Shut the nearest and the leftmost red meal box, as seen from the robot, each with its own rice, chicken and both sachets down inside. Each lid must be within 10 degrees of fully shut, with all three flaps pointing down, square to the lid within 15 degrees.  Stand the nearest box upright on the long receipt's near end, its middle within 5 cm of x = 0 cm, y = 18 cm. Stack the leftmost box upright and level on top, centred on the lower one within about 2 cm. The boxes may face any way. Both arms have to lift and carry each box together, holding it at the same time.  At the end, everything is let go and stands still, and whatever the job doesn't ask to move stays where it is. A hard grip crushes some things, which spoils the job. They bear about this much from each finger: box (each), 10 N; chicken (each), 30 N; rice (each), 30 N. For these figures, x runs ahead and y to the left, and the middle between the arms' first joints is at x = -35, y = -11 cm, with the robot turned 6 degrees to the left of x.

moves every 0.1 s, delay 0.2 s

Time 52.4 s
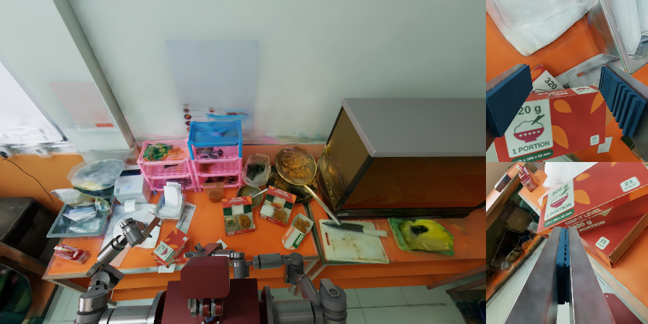C548 R436780345416552517547553571000e564752329 L390777374500594533555472579056e355746316

hold
hold
hold
hold
hold
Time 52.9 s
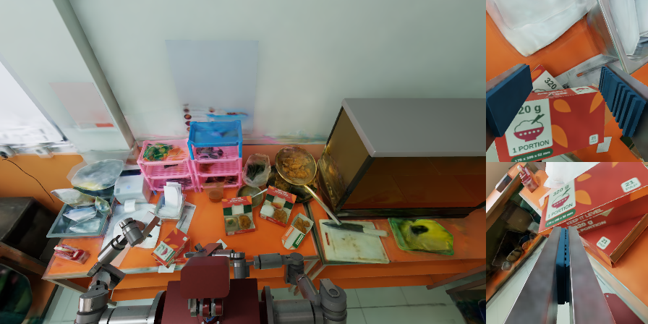C548 R436780345416552517547553570000e564752329 L390777374500594533554472579056e355747316

hold
hold
hold
hold
hold
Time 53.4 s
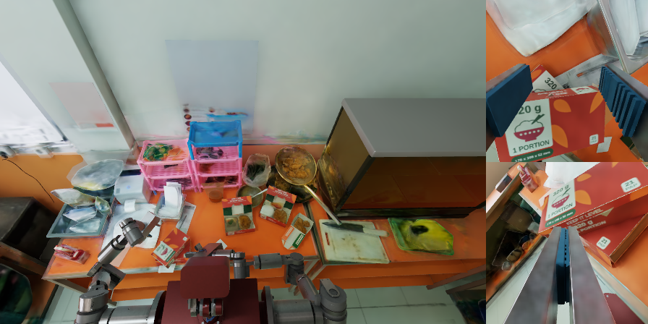C548 R436780345416552517547553570000e564752329 L390777374500594533554472579056e355747316

hold
hold
hold
hold
hold
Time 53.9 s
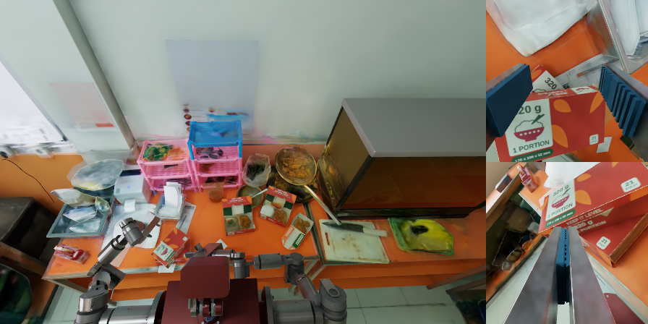C548 R436780345416552517547553570000e564752329 L390777374500594533554472579056e355747316

done
